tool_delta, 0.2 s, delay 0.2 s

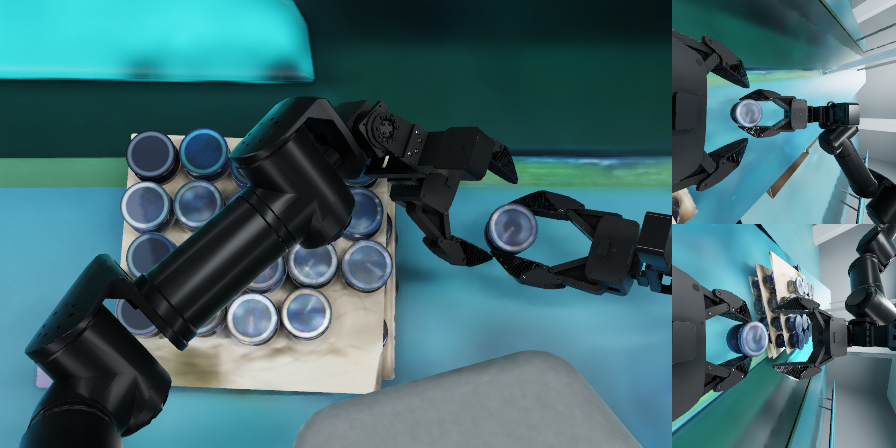R 210 1076 213, -86 41 30, 33 0 94, 58. L 206 1032 215, 74 61 -26, -33 0 -94, 92. Camera 1178, 0 98 20, 100 0 0

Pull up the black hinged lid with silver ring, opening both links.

R500500500500500500459 L497500513500499501487
